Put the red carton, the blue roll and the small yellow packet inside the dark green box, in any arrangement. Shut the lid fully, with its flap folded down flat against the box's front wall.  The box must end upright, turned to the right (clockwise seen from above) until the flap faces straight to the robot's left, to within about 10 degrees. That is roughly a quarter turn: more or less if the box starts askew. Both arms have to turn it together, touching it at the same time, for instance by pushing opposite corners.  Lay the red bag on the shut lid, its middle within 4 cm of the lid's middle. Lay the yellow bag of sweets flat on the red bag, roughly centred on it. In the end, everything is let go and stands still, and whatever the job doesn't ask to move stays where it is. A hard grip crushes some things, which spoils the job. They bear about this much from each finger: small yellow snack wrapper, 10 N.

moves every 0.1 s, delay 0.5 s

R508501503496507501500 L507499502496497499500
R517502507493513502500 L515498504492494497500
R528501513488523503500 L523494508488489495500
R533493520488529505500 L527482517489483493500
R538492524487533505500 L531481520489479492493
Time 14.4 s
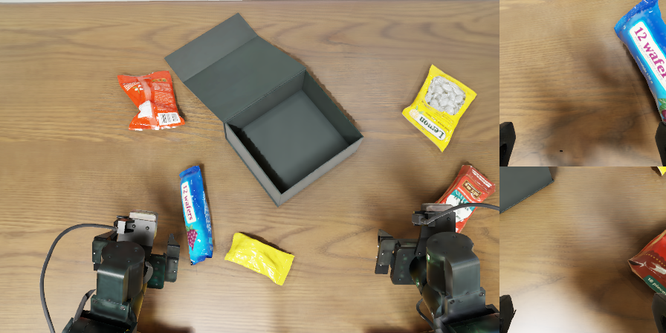C571 R562705287496572570600506500090 L448712289499568573599512490090

R542493525487537504500 L533485520487477491493
R540494523488535503500 L532488518489478491493
R537495520490532502500 L531490518491480491500
R529495516494526501500 L527491515494485491500
R523494514497520500500 L523493512496489492500
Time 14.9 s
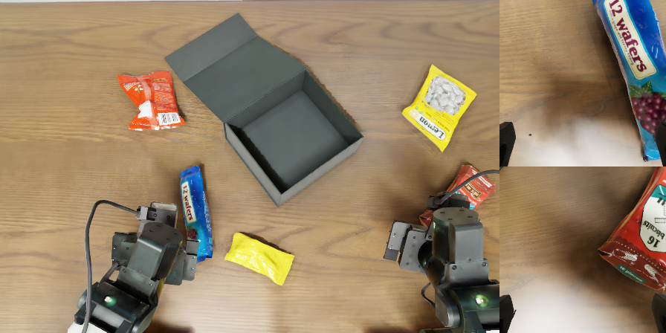C571 R572709290510585551596505473090 L458715289496584553599509493087

R515493509499513499500 L516493508499493494500
R510493507501508499500 L512493507501496496500
R507493505502505499500 L508492507502498497500
R507494505502504498500 L507492508502499498500
R506494505502504498500 L507492508
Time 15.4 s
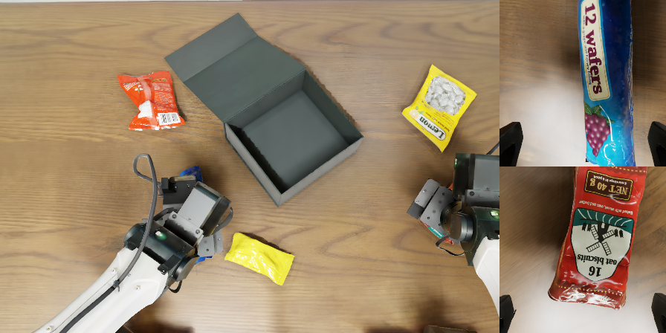C571 R584710296521594528579500439090 L467714292491593535599504514081

R506494505502504498500 L507492508
R505495504501503499500 L505494506
R504497502 L503497503
R502499501 L502499501
hold
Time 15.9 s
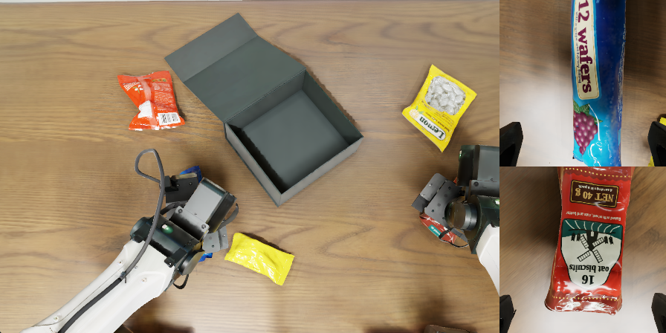C571 R585710297522594527577500437090 L469714293492594535599503516081

hold
hold
hold
R503504501500501500500 L498504503
R506508503 L497508505
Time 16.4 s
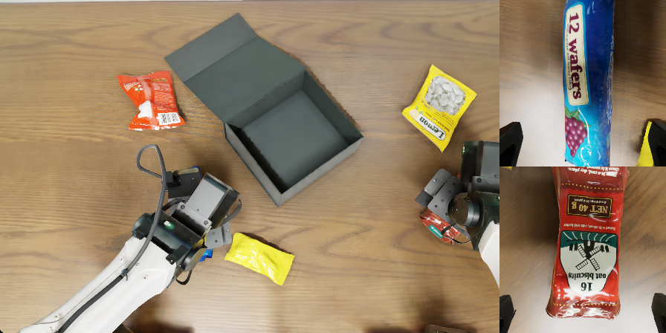C571 R586708298524593528576500435090 L470713294493593536599501516081

R510514506500503500500 L496514510
R512519507500503500500 L494519511
R512525506 L491525509498502501500
R511529504498501500500 L491529506497502502500
R507533499496500501500 L490532502496503503500
R503535496496499501500 L491533499495502503500
R501530495496498501500 L491528497496502502500
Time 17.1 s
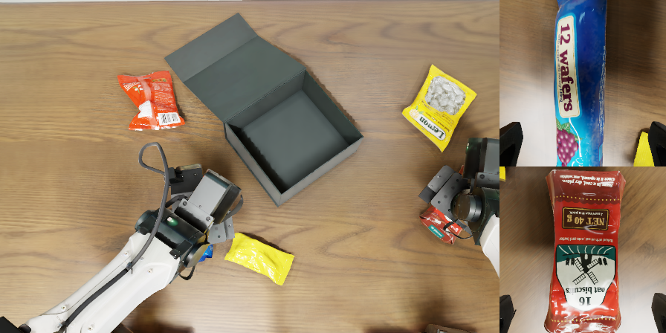C571 R590711301525593528573501431090 L471714298494592538598499517081

R499526495496497501500 L491524496496502502500
R499519495497497501500 L492518496497502502500
R498516494497497501500 L493515495497502502500
R497512493497497501500 L493512493497501502500
R496511492497497501500 L492510492497501502500
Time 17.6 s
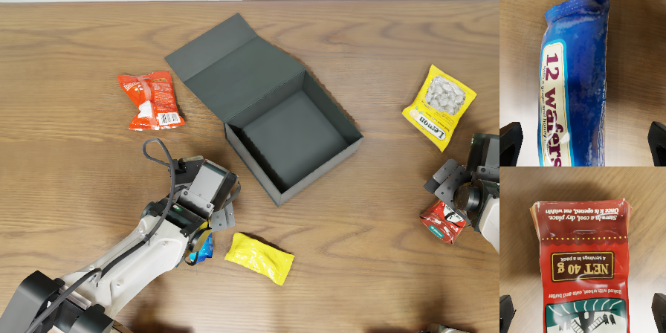C571 R595721306527592528570501429090 L471724304495592538599499517081

R496509492498497501500 L492508493497501502500
R496508492498497501500 L492508493497501501500
R496509491497497501500 L492508493
R496508491497498501500 L494507493
R496506493498498501500 L497504496
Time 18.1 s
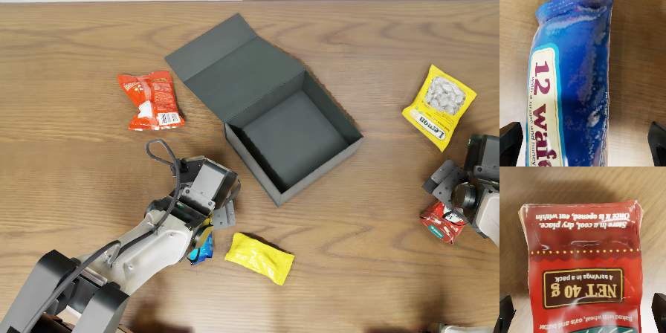C571 R595724307527592527570501429090 L471726305494592538599499516081

R497504496 L499502498
R498502499
hold
hold
hold
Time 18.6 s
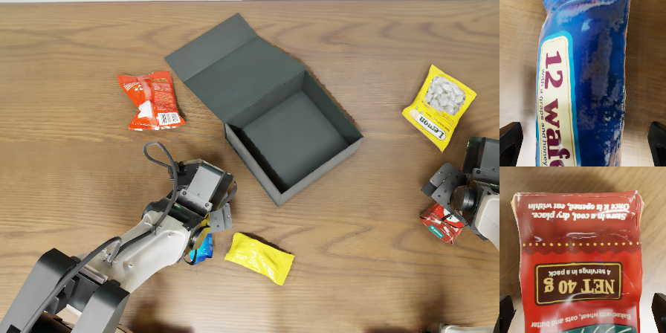C571 R595725305527593526571499430090 L469728303494593536599501515081

hold
hold
R500500500500500501495 L499500500500500500495
R500500500500500500495 L499500500500500500495
R500500500500500500490 L500500500500500500490
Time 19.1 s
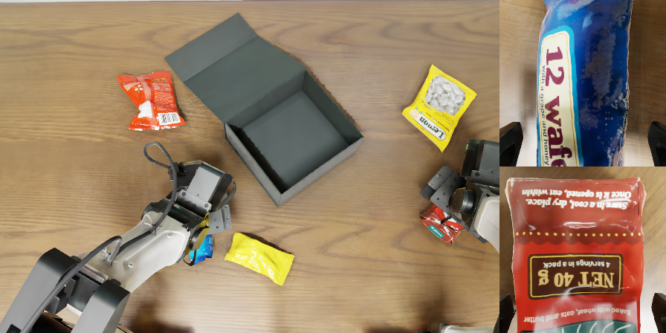C571 R595726305526593526572499430090 L469728303494593535599501515081

R500500500500500500490 L501500500501500500490
R500500500500500500490 L500500500501500500490
R500500500500500500490 L500500500500500500490
R500500500500500500490 L500499500500500501490
R500500500500500500490 L501499501500500500490
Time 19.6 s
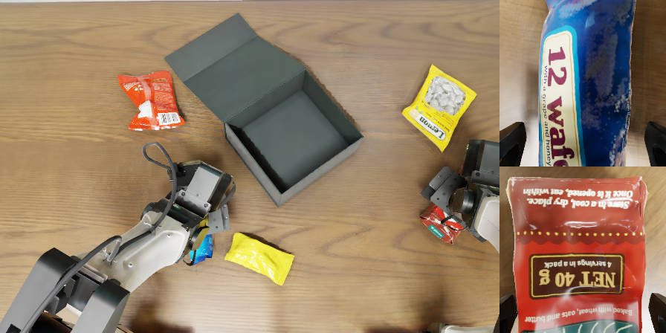C571 R595726305525593526572500430080 L469728303494593535599501515070

R500500500500500500490 L501499501500500500490
R500500500500500500490 L500499501500500500490
R500500500500500500490 L500499501500500500490
R500500500500500500490 L501499501500500500490
R500500500500500500490 L501499501500500500490
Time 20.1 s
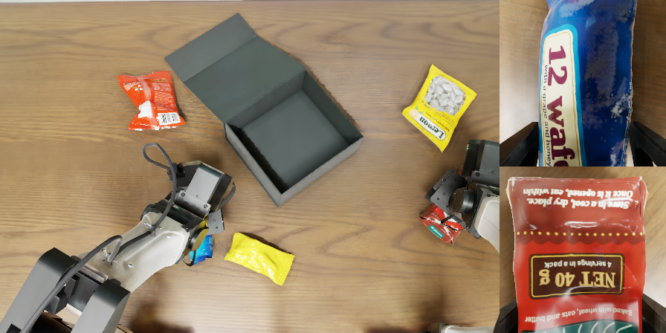C571 R595726305525593526572500431063 L469729303494593535599501515053

R500500500500500500490 L500499501501500500490
R500500500500500500495 L500499502501500500490
R500500500500500500495 L500499501501500500490
R500500500500500500495 L501499501501500500495
R500500500500500500505 L500499501500500500495
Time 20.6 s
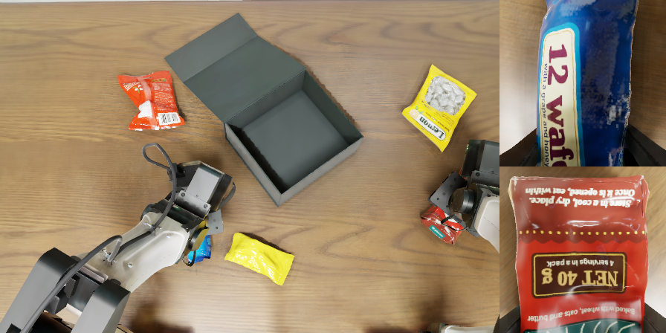C571 R594726305525593526572500431054 L469729303494593535599501515041

R500487502500498500500 L500483501500499500495
R499474504500496499500 L500467501501500500505
R496461513503488498500 L503443506504500499500
R496450527508481497500 L508424515507500497500
R492450539510471496500 L509418518509500496500
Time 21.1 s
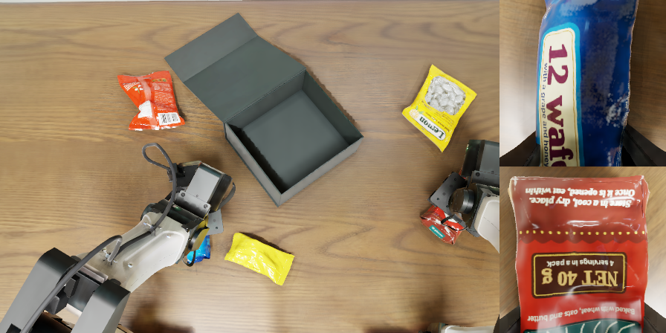C571 R594726304525593526572500431054 L469729302493594534599501515040

R487456542509463495500 L507421516508500496500
R484462541508457495500 L507436512507501496500
R480464541508453494500 L508449511507502496500
R478464542508450494500 L518466514505509494500
R477465542507449494500 L527476517504515492500
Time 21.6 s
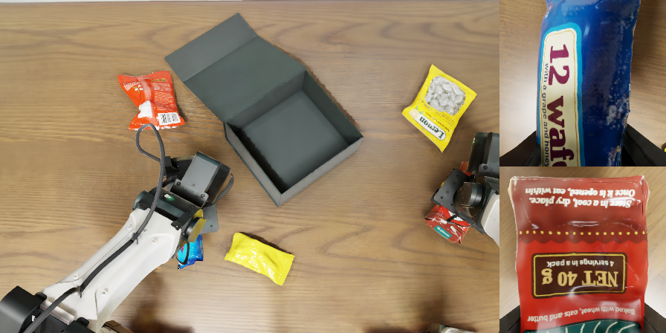C571 R594716307523593528581498441054 L468710301491595530599505515040

R476470541506449495500 L544484523503526489500
R476473541507449495500 L557490528502534487500
R475477542507449495500 L567494530501540485500
R474479543508449495500 L573493529501544484500
R474482544509449495500 L577492528501547483500
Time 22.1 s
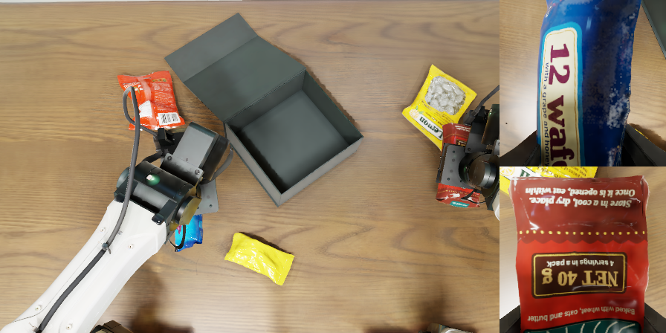C571 R589705321508590544600495491054 L471693305496594535599500510040

R473484543509449496500 L578491527501548482500
R472485543510449496500 L575492524503546481500
R471485544511449496500 L572494521505543480500
R470485544511448497500 L563501517507535480500
R470485544511448497500 L558506514508528481500
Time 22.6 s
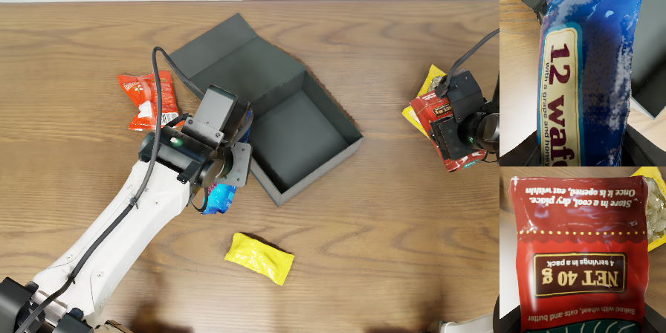C571 R582700338483589543583489554054 L496693320528592528591483463040

R470486545515451495500 L544516507507519484500
R470486546518453494500 L535522503505512486500
R470486546522458490500 L521528494502508490500
R471487547527462488500 L510539485497506495500
R473489541527469487500 L504539482495505497500
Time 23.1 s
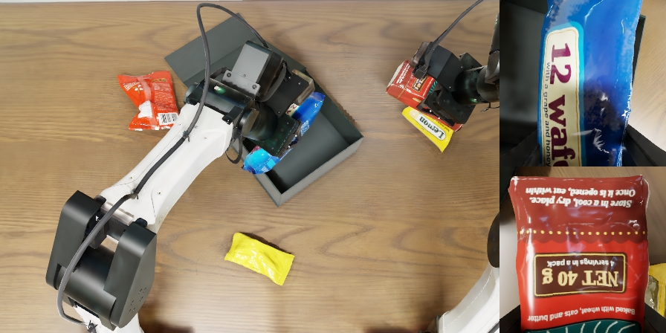C571 R575699352465589531543486589054 L517697330553583516566472430040

R476489539527474486500 L501534482496504498500
R482492529521481488500 L501528483495504500500
R487495520515487491500 L501526485495504501500
R492498511508492494500 L504526489493503505500
R495501504503495497500 L505527490491503508500
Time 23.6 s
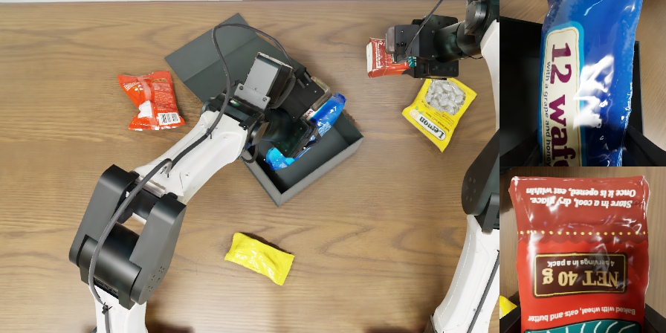C571 R566697371461585535491458590054 L524709333562576518557472423040

R495503501501497498500 L508522496490503511500
R495502501 L510514503492502511500
R495502500 L511507508496502508500
R494502500 L512503509499502505500
R495502500 L510499507
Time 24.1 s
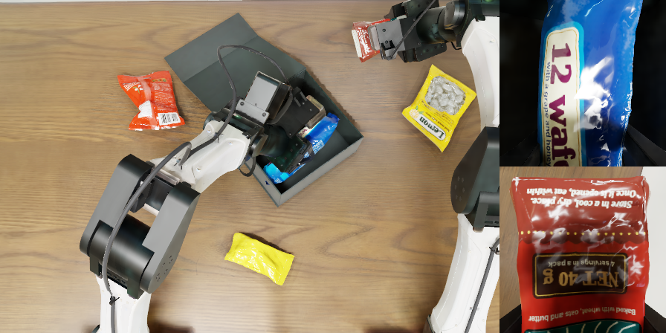C571 R563694380463581546472443577054 L522721328557582510559468425040

R496502500 L509497504
R499502500 L507497502
L507497501
L508497500500502498500
L508497500500502498500
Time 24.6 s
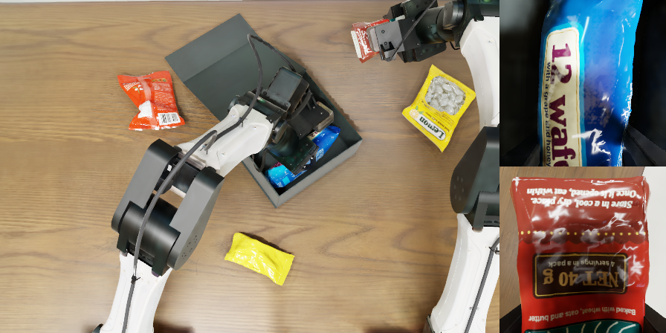C571 R562694380463581546470442576054 L523727329545589501562470428040

L507497499
L505498499
L503498499
L502499499
L501499499
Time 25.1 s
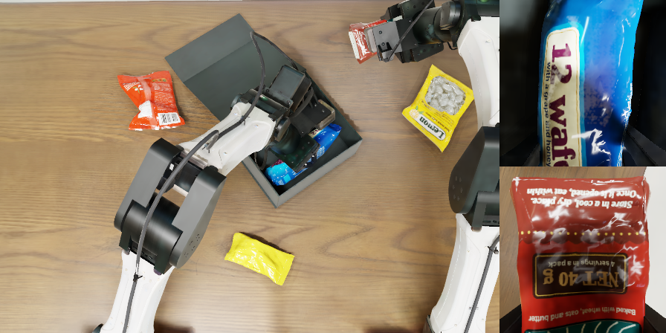C571 R561694380463581546469443576054 L524726330544590502562471428040

hold
hold
hold
hold
L500500500500500500514
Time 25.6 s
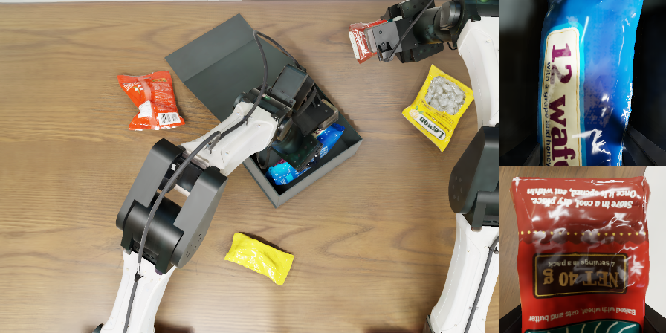C571 R561694380463581546469443576054 L525726330545589501561470427040

L500500500500500500513
L499500500500500500508
L498502500
L498502500
L498502500
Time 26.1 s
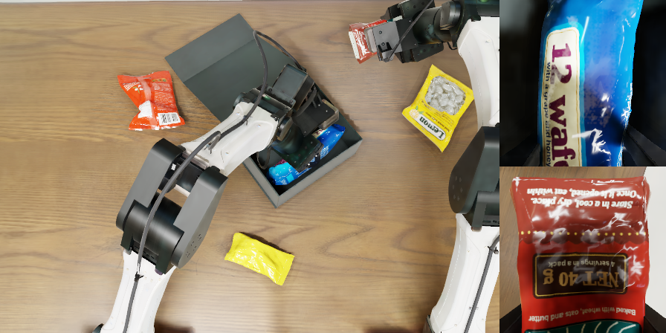C571 R561694380463581546469443576054 L525726330546589501561469427045

L498489500
L498477500
L499457504
L501439508504500498500
R498500499 L500427505507503496500
R497500498499500500500 L498421501509506495500
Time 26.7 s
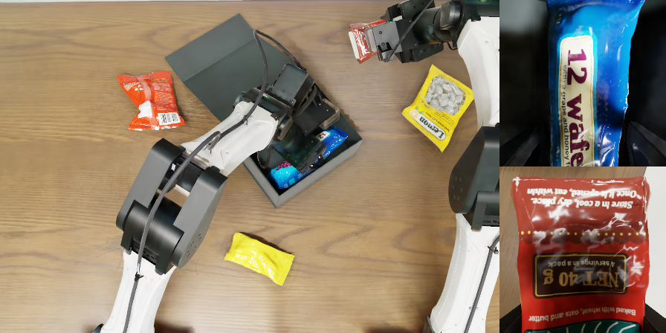C571 R561695380463581546469443576054 L525725329546589500561469427053

R488499491497498500500 L489431487511514495506
R478497485495496500500 L482445475513521496506
R461497473491492501500 L468467457514530497509
R448493466490490501500 L457486442514536499506
R439489461490488501500 L454503437514541500509
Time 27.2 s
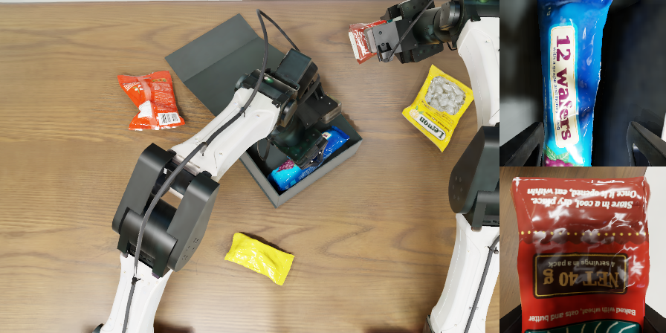C571 R561695379463581546469443576054 L523708326543590495558468426054

R435482458490487502500 L456510439515544499506
R436476456491488502500 L459520443516545498509
R437472457492489503500 L461528446516545498507
R441474458494491503500 L465530453515542498509
R444478459495492504500 L468529458514538499506
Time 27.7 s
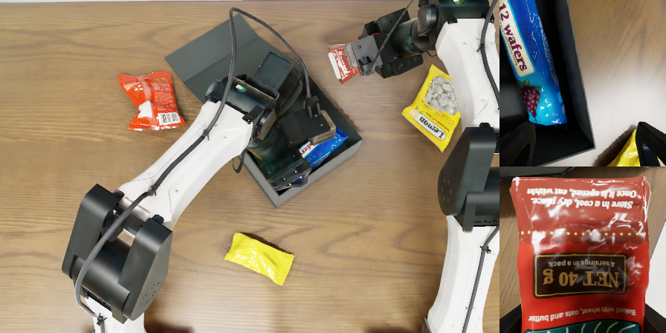C571 R546701369459587528461456581054 L511700309542590490529477407067

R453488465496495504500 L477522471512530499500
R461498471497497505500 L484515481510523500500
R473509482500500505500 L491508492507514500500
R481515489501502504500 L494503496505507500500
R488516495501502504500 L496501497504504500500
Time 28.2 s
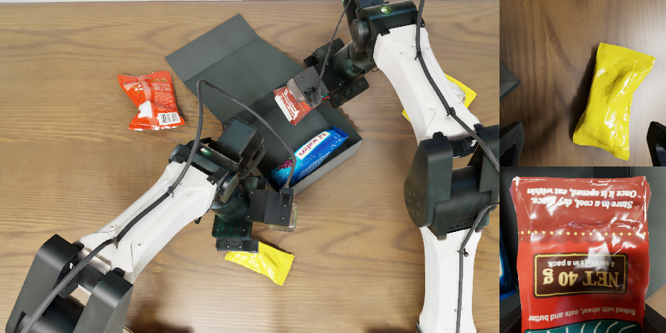C571 R521703351457590504446471579054 L496711287536591483477491403081

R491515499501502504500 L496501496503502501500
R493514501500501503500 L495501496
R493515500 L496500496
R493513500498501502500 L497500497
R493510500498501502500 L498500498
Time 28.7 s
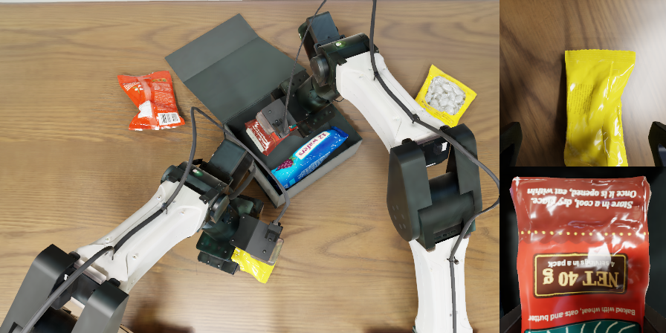C571 R511716343456590499444473578054 L493715284534592482459498409081

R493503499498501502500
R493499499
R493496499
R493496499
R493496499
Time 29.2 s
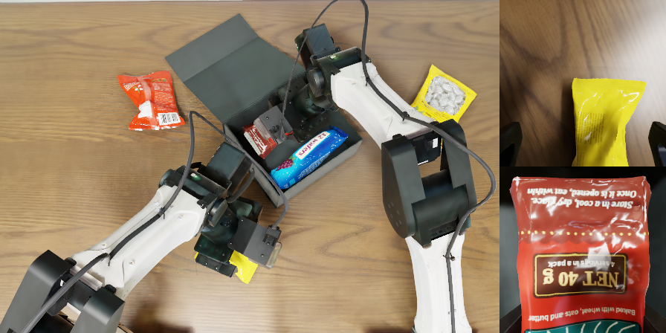C571 R510722345456590502445471578054 L492715283533593484458499409081

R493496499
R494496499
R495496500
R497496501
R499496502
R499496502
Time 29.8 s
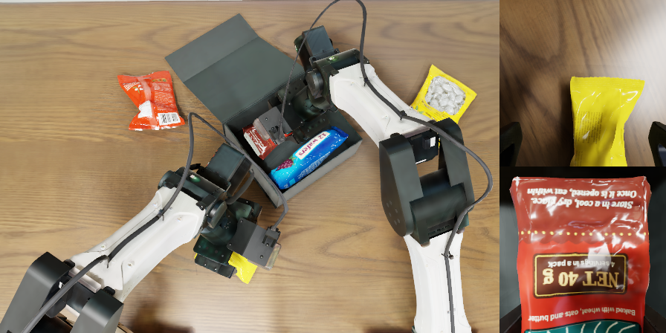C571 R510723345456590501445472579054 L492715283533593484458499409081

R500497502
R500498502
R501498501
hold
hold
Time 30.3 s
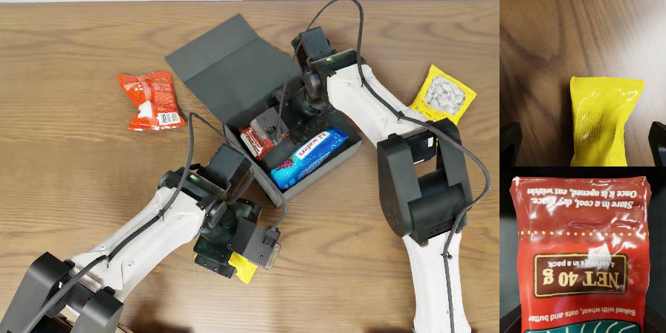C571 R508722345454589500446471579054 L492715283533593484458499409081

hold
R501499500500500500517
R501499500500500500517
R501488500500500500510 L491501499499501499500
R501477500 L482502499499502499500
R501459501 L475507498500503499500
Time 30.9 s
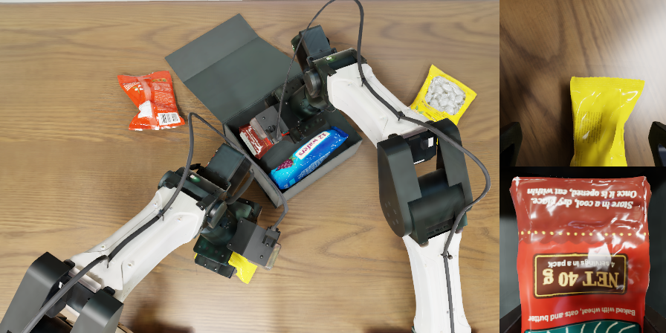C571 R508722345454589501446471579054 L492715283533593484458499409081

R501445502503500501500 L474510498500504499500
R507439505503503503500 L480517496499504499500
R513436507503506505500 L488521497499504499500
R529448508499513508495 L496524497499503499500
R544463509495519510495 L500526496497502500500
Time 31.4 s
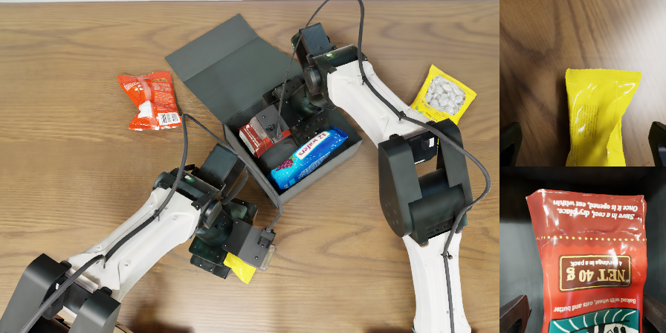C571 R509719343455589497445475580069 L488716283533593484457500409081

R558481506490526512495 L502523495496500501500
R566495499485530514495 L503518496496500501500
R567503497483531515495 L502513496496499501495
R564504500483532516495 L502510496495499501495
R554500501486528515495 L500508496495499501495
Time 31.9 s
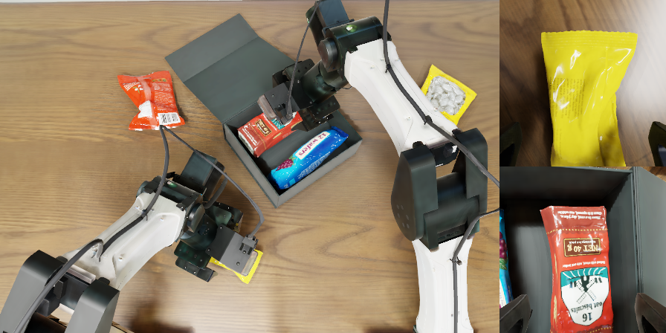C571 R516702346450586499455475586065 L484724283534593486454503411081

R546499501487525514495 L500506497496499501495
R530500501490518511495 L501505498497498500495
R520503500491513509495 L501504498497498500495
R508506498494507506495 L500504497496498501495
R502507497495504504495 L500504497496499501495
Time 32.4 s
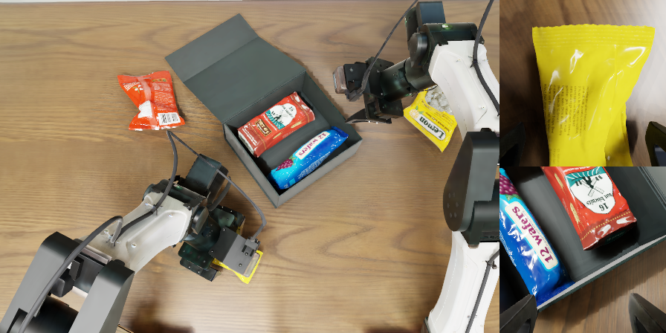C571 R546704347437577506499491600057 L484727283533593484453502412076

R501507496496502503495 L501502498498499500495
R501508496496501502500 L502499501
R502508496497501501500 L502498500
R502509496497501501500 L501499500
R502507496497501501500 L501499501
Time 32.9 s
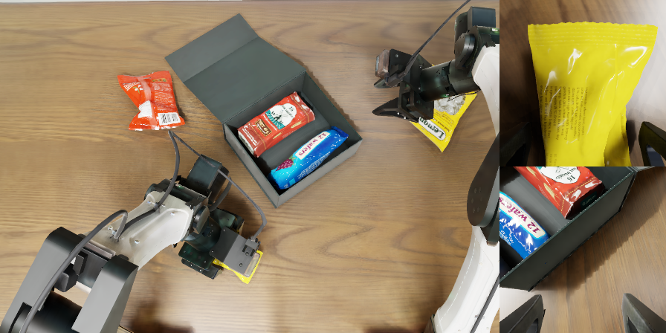C571 R554702349431572513516498599048 L484729282532593483454500411066

R501507496
R500505497
R500502498
hold
hold
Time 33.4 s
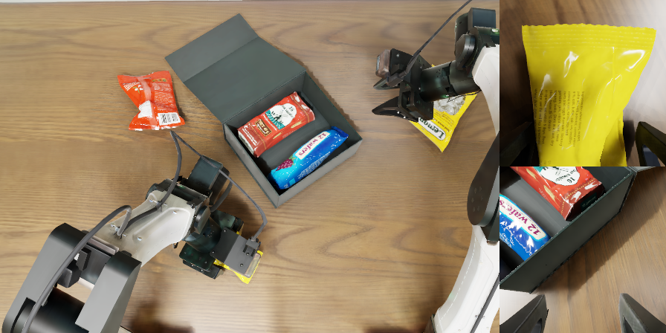C571 R555703349431571512517499599047 L484729282533593482455499411064

hold
L500499501500500500495
L500499501500500500495
L501499502501500500495
L501499502501500500495
L500499501500500500495
L500499501500500500495
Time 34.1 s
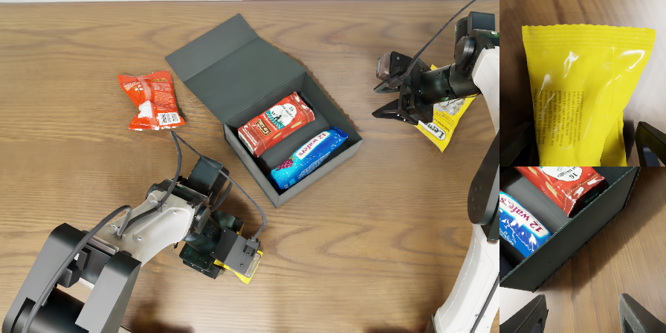C571 R555704348430571511517501598047 L484729282533593482455499411061

L501499502501500500495
L501499502501500500495
L500499502501500500495
hold
hold
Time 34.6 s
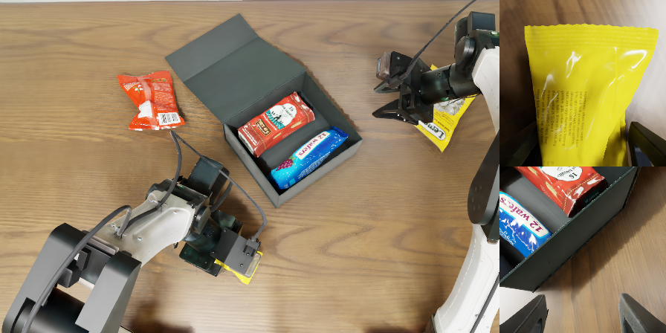C571 R555704348430571512517501598047 L484729282533593482454499411053

hold
hold
hold
hold
hold
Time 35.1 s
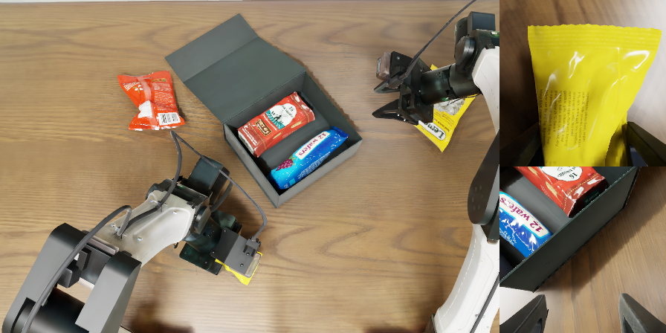C571 R555704348430571511517501598047 L484728282533593482454499411049

hold
L500485501
L500470501
L501451503
L502441504
L502442505
L503446505
L504461506501499499500
L506472509500496499500
L514486518498489500500
L521495527496482500500
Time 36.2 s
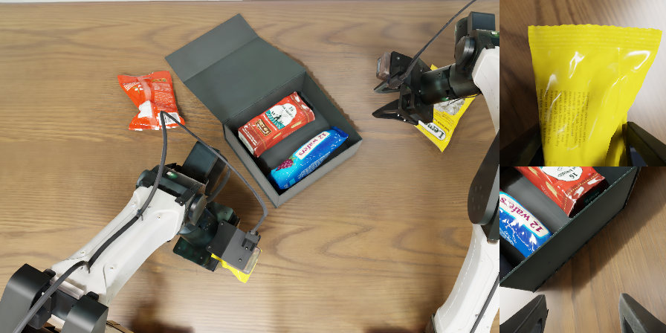C571 R555704348430571511517501598047 L484708282533593482455499411049

L532503538492472500500
L539508547490464500500
L544509552489459500500
L545510554488456500500
L544511555487454501500
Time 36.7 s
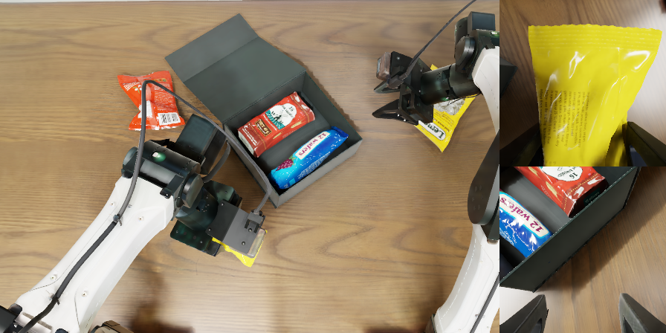C571 R555704348430571511517501598047 L488694288535593488462503408049

L543513556487453501500
L537518551488456501500
L531523545489459502500
L520533535491468502500
L513540528493475502500
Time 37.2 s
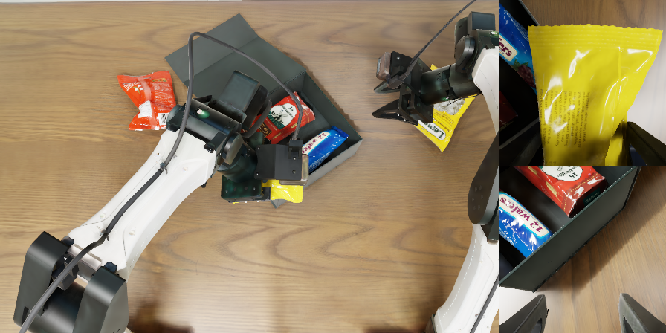C571 R555704348430571511517501598046 L507695311541591499506496400049

L504547517494484503500
L499550510495491503500
L497547505496495504500
L493549499495497505500
L492544498495498505500
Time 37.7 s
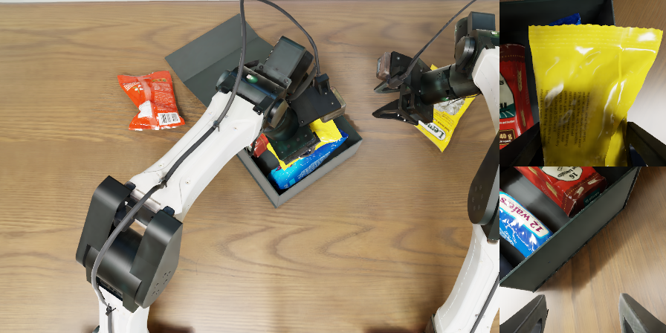C571 R555704348430571511517501598046 L520700328541591510549488414049

L493538497494498505500
L493530497495498505500
L494526497496499504500
L494523498496499504500
L494522498497499504500
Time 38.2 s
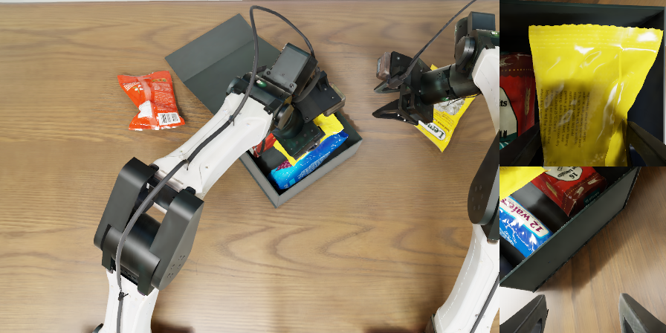C571 R555704348430571511517501598046 L522711333541590513555487417049

L494522498497499504500
L494521498497499504500
L494519497497499503500
L495513497498499502500
L497506497
L499503499
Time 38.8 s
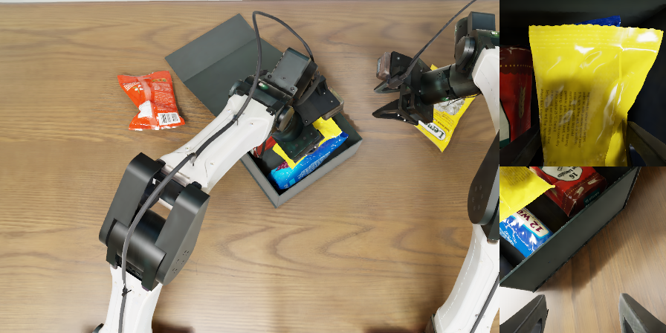C571 R555704348430571511517501598046 L522713333540591512555487418049

hold
hold
hold
hold
hold
